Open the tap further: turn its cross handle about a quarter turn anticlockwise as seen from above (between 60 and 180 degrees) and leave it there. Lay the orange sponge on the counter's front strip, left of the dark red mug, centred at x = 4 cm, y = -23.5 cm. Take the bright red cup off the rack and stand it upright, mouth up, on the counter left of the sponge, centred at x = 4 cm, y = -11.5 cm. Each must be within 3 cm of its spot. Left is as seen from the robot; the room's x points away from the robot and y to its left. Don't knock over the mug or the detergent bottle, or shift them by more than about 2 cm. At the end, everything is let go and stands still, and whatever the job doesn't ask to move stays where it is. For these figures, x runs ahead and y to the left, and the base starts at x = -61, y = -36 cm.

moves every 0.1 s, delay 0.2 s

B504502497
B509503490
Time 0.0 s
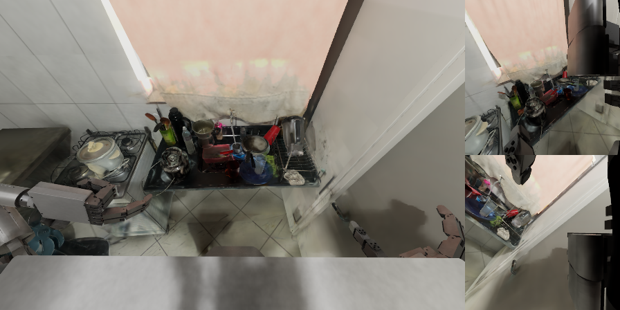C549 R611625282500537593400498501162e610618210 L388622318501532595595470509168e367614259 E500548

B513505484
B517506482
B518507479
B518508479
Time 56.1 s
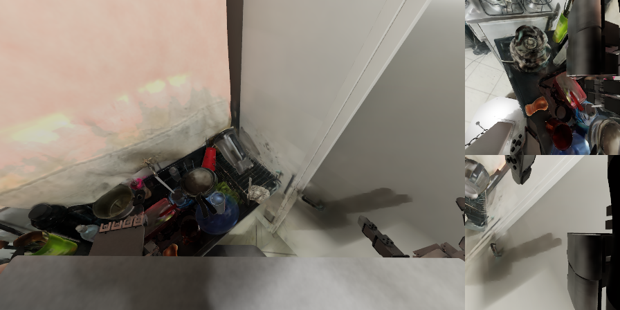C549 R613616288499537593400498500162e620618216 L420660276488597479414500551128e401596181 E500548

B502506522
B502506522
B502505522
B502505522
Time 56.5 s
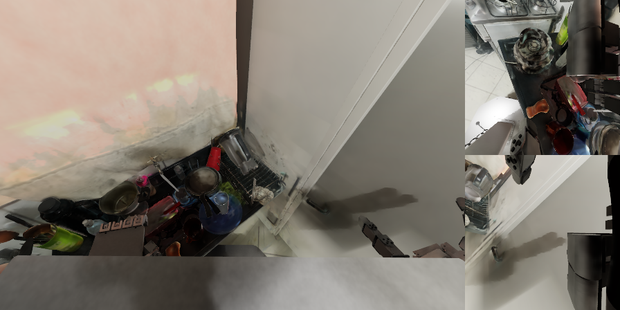C549 R609613290499537593400498499162e617616218 L415658277488597479413500550128e397594181 E500548

B502505522
B502506522
B502506522
B503506522
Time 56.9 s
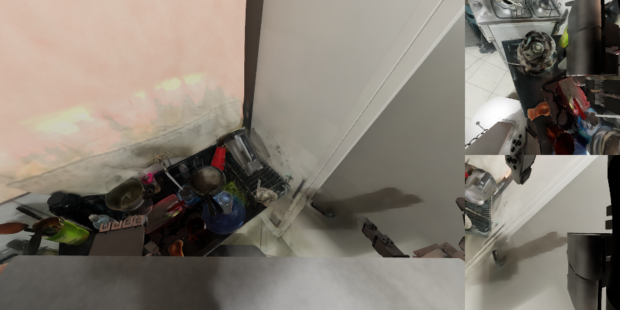C549 R609613290499537593400498499162e616616218 L415658277488597479413500550128e397594181 E500548

B503506522
B503506522
B502505522
B502505522
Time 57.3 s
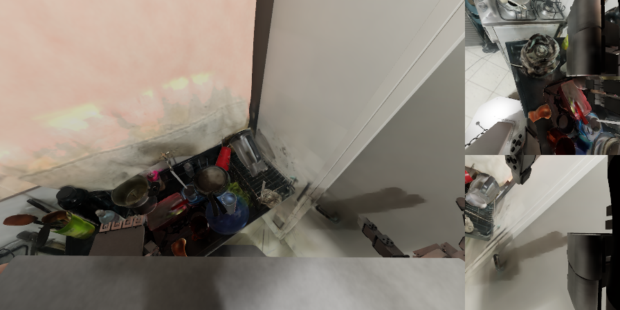C549 R611617288499537593400498500162e619619217 L418661276488597479414500551128e399597181 E500548

B502505522
B502506522
B502506522
B502506522
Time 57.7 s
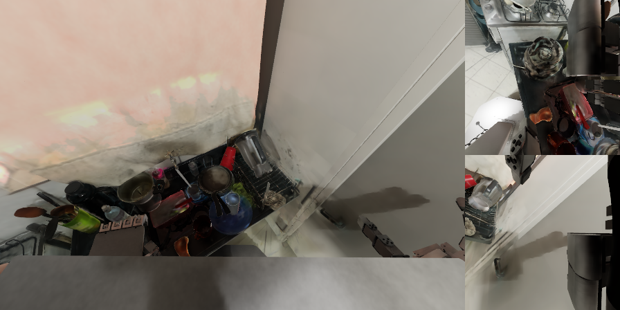C549 R611617288499537593400498500162e619619217 L418661276488597479414500551128e399597181 E500548

B503506522
B503505522
B503505522
B502505522
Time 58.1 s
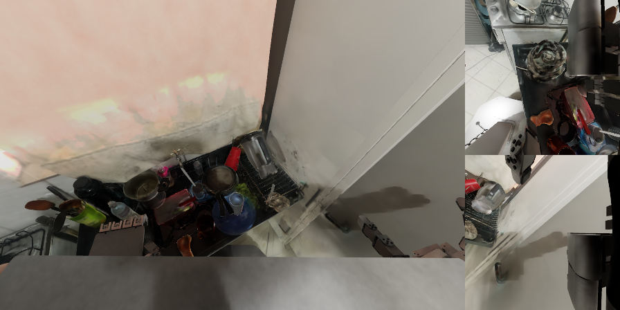C548 R614616287500537593400498501162e620619215 L420660277488597480414500552128e400596181 E500548

B502506523
B502506523
B503506523
B503506522
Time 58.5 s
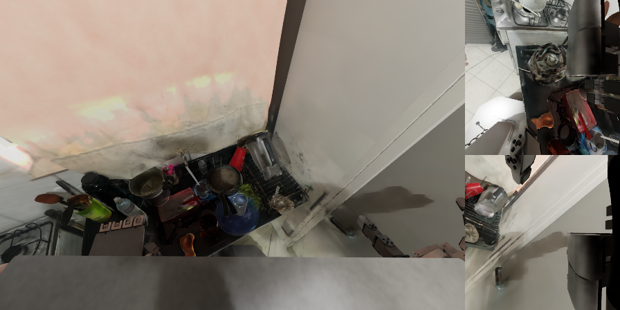C549 R610620286500537593400498501162e617623214 L417665275488597480414500551128e397600180 E500548

B503505522
B503505522
B502505522
B502506522
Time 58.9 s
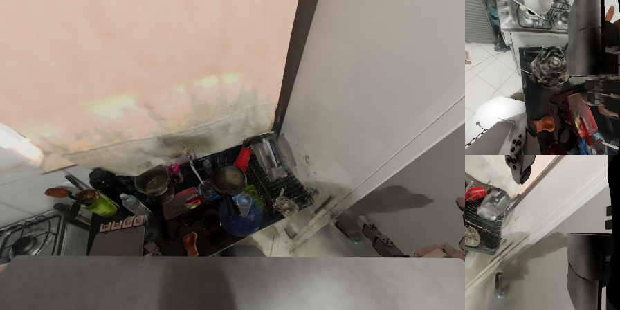C550 R613619286499537593400498500162e620622214 L419663274488597479414500551128e401599178 E500548

B502506522
B503506522
B503506522
B503505522
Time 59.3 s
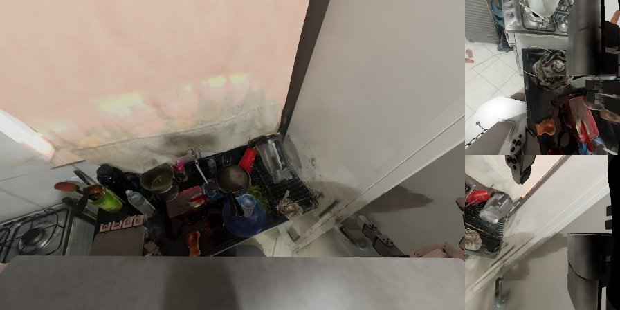C550 R613619286499537593400498500162e620622214 L419663274488597479414500551128e401599178 E500548

B503505522
B503505522
B503506522
B503506522
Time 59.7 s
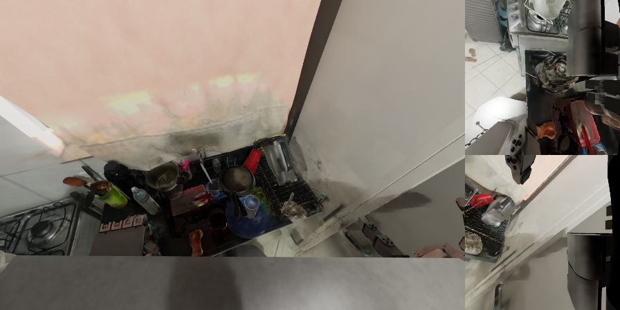C549 R609615291500537593400498500162e616618219 L416659280488597479414500551128e397595185 E500548

B503506522
B503505522
B502505522
B502505522
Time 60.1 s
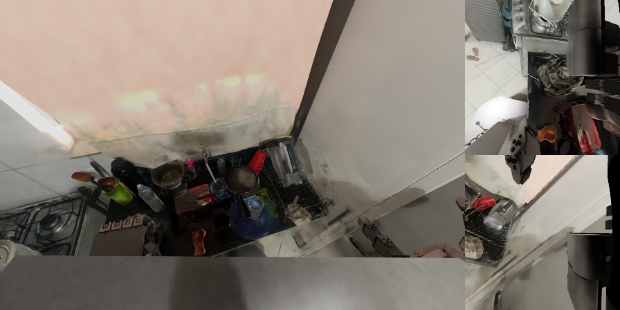C549 R612614287499537593400498499162e620617215 L419659274488597479414500550128e401594179 E500548

B503505523
B503505523
B503506522
B503506522
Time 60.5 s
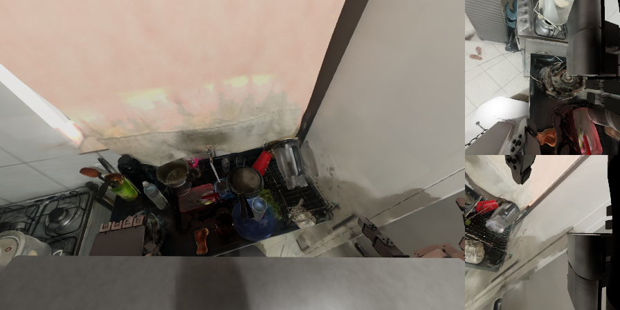C549 R613614290500537593400498500162e620617218 L420658279488597479414500551128e401594184 E500548

B503506522
B503505522
B503505522
B503505522
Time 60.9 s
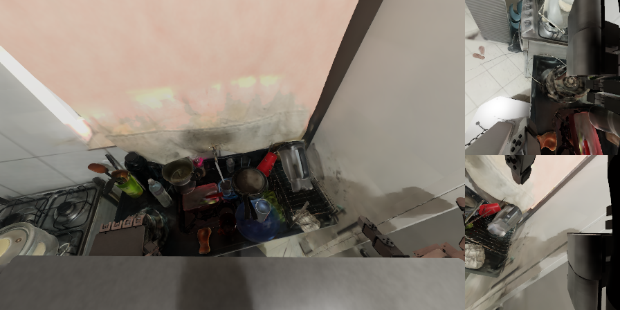C549 R613614290500537593400498500162e620617218 L420658279488597479414500551128e401594184 E500548

B503505522
B503505522
B503505522
B503505522
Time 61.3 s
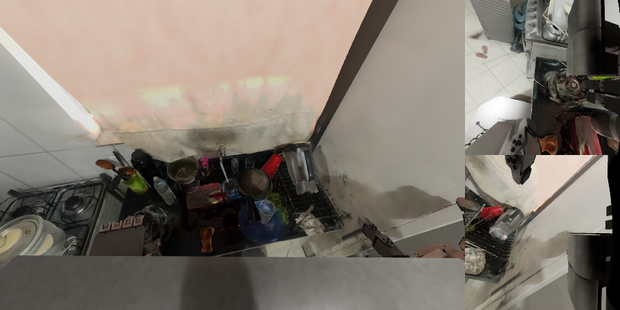C549 R614617286498537593400498499162e622620215 L420662272488597479413500550128e403598177 E500548

B503506522
B503506522
B503506523
B503505522
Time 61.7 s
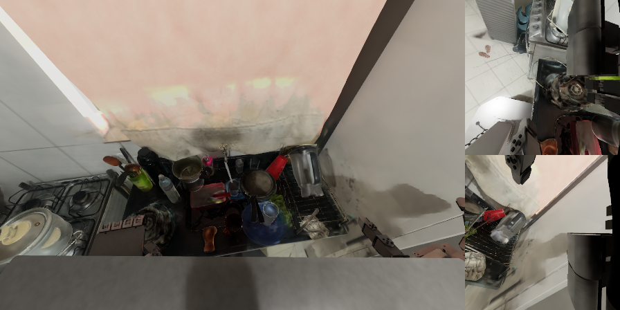C549 R614617286498537593400498499162e622620215 L420662272488597479413500550128e403598177 E500548

B503505522
B503505522
B503505522
B503505522
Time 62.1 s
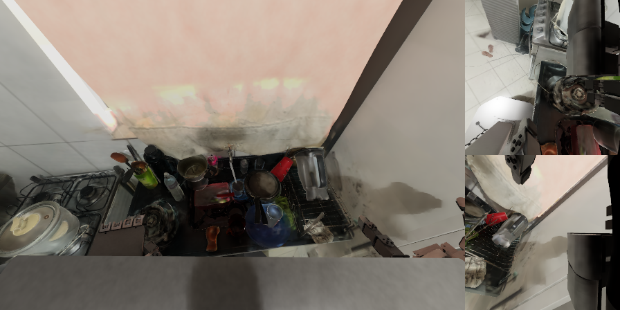C549 R613622287499537593400498500162e621625215 L420666274488597479414500551128e401602179 E500548

B503505522
B503505522
B503505522
B504505522
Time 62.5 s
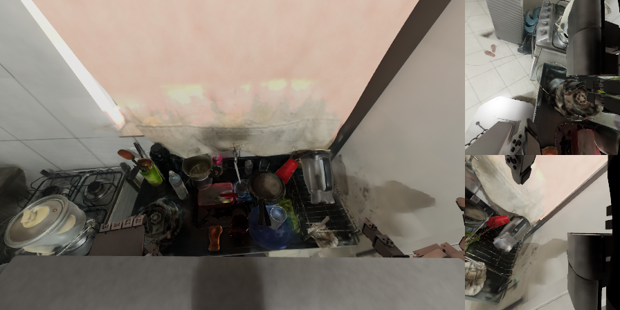C549 R613618287499537593400498500162e620621215 L419662276488597479414500551128e400598180 E500548

B504505522
B504505523
B503505523
B503505522
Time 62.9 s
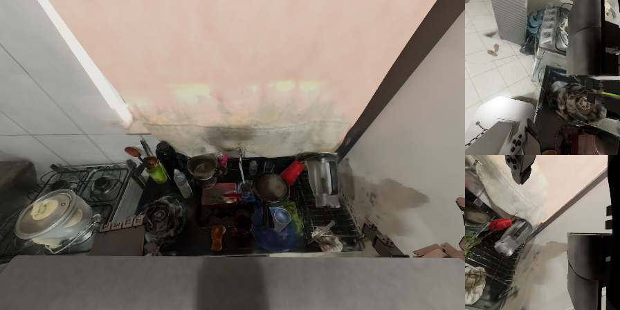C549 R611617285500537593400498501162e618619213 L418661274488597480414500551128e398597179 E500548

B503505522
B503505522
B503505522
B504505522
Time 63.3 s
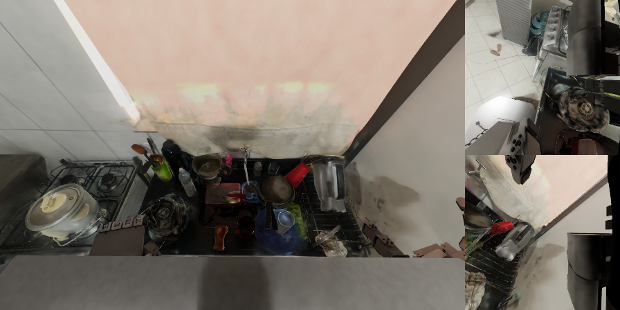C549 R611617285500537593400498501162e618619213 L418661274488597480414500551128e398597179 E500548

B504505522
B504505522
B503505522
B503505522
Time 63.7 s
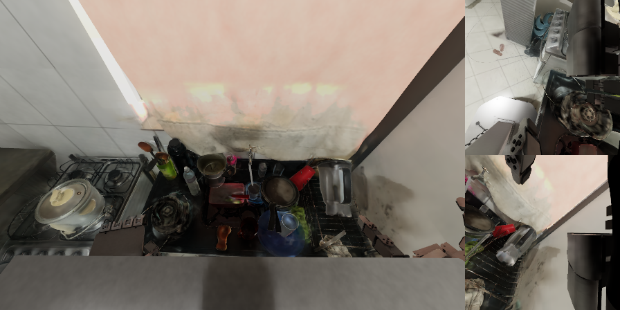C549 R611617287499537593400498500162e618620215 L418661275488597479414500551128e399597180 E500548

B503505523
B504505523
B504505522
B504505522
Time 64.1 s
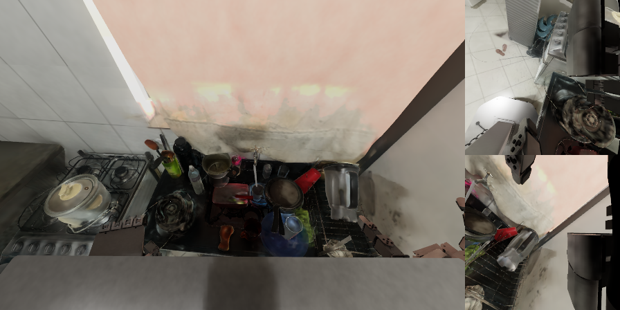C549 R611617287499537593400498500162e618620215 L417661275488597479414500551128e399597180 E500548

B503505522
B503505522
B503505522
B504505522
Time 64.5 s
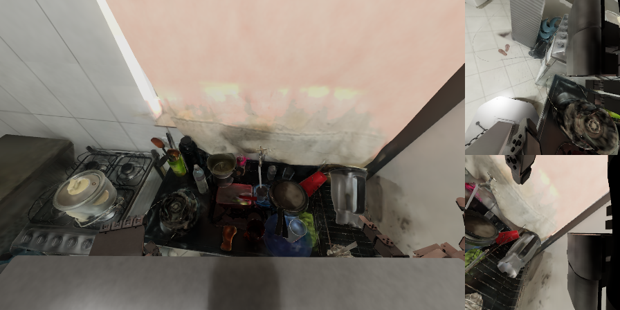C549 R612617287499537593400498500162e619620216 L418661275488597479414500551128e400597180 E500548

B504505522
B504505522
B504505522
B503505522
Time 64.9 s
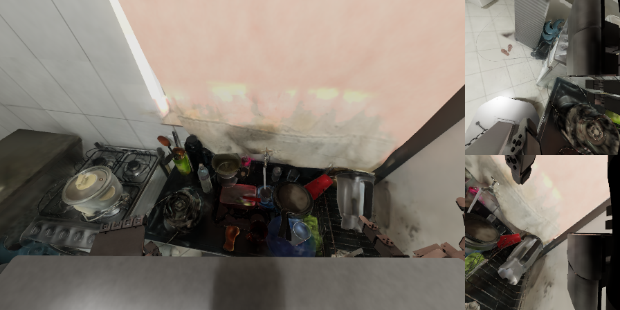C549 R612617287499537593400498500162e619620216 L418661275488597479414500551128e400597180 E500548

B503505522
B503504522
B504504523
B504504523
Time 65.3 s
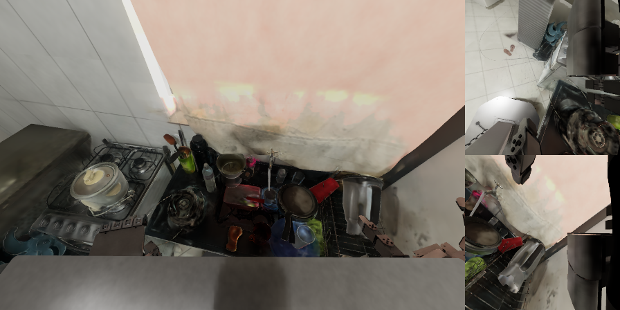C549 R612617287500537593400498500162e619620216 L419662277488597479414500551128e399597181 E500548

B504505522
B504505522
B504505522
B503505522
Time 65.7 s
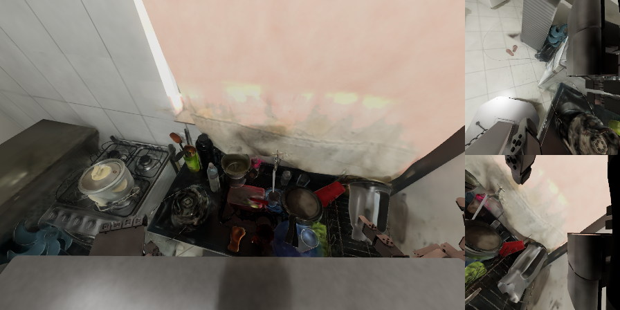C549 R613617288498537593400498499162e621620216 L419661274488597479413500550128e402597178 E500548

B503505522
B503505522
B504504522
B504504522
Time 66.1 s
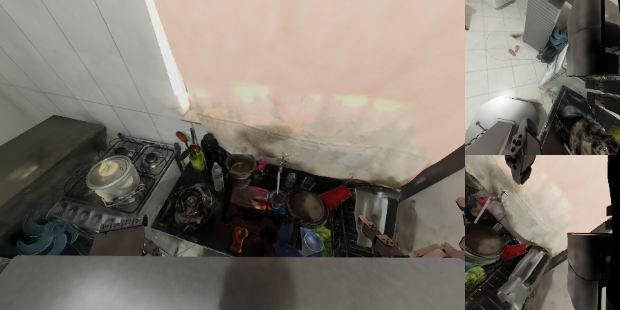C549 R613617288498537593400498499162e621620216 L419661274488597479413500550128e402597178 E500548

B504504522
B504505522
B504505522
B504505522
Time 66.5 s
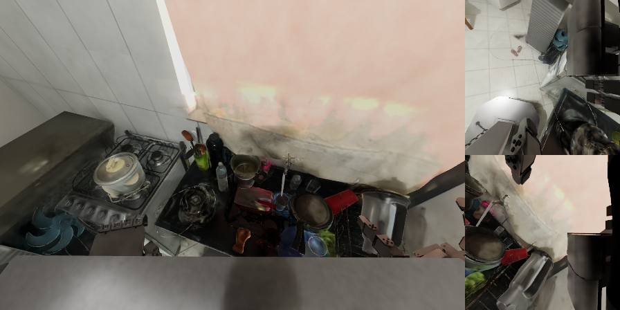C549 R612618288499537593400498499162e620620216 L419662275488597479414500550128e400598180 E500548

B503504522
B503504523
B504504523
B504504523
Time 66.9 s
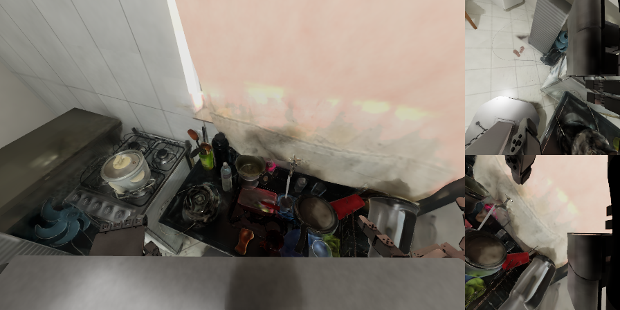C549 R612618288499537593400498499162e620620216 L419662275488597479414500550128e401598180 E500548

B504505522
B504505522
B504505522
B504504522
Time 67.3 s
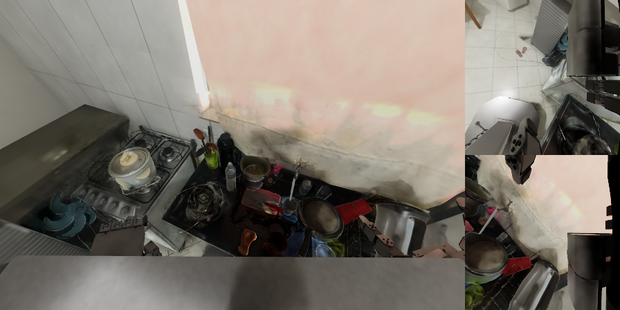C549 R611619285501537593400498502162e617622213 L417664277488597480415500552128e397599182 E500548

B503504522
B503504522
B504504522
B504504522
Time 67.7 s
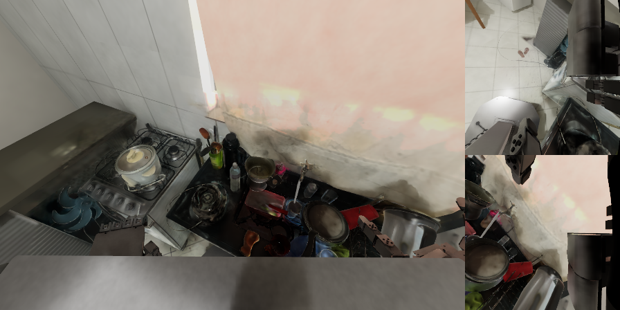C549 R611619285501537593400498502162e617622213 L417664277488597480415500552128e397599182 E500548

B504504522
B504504522
B504505522
B504505522
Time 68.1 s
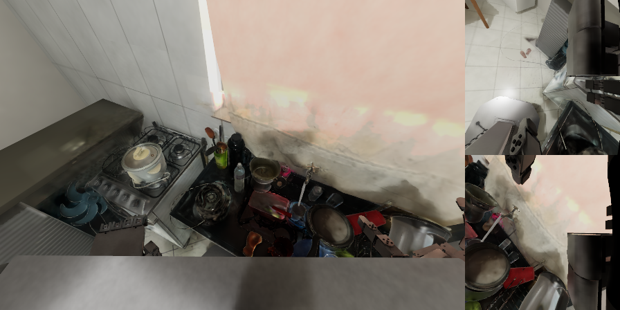C548 R614615288500537593400498501162e620618217 L420660279488597480414500552128e400595184 E500548

B504505522
B503504523
B503504522
B503504522
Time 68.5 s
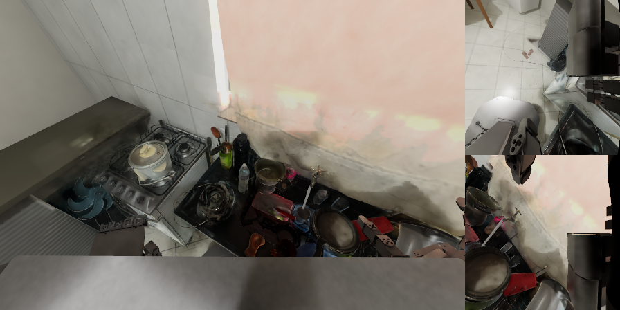C549 R613617288499537593400498499162e621620216 L420662275488597479414500550128e402597180 E500548

B503504522
B503504517
B502503511
B502502506
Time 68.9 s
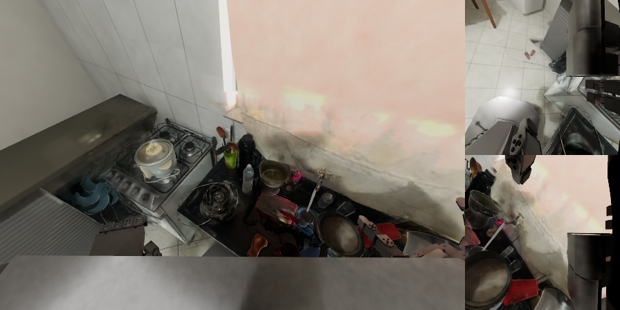C549 R614617288499537593400498499162e621620216 L420662275488597479414500550128e402597180 E500548

hold
hold
hold
hold
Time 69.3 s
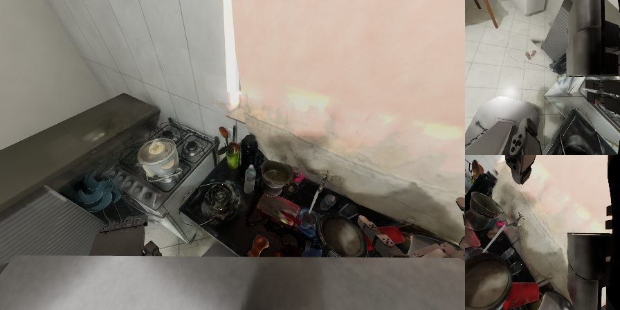C549 R614617287500537593400498500162e621620215 L421662276488597479414500551128e402597180 E500548

R498501506497500499491
R496502511495501499491
R496501513495501499500
R496501513495500499500e495501497
R496501513495500499500e494501495
R497502512494501499500
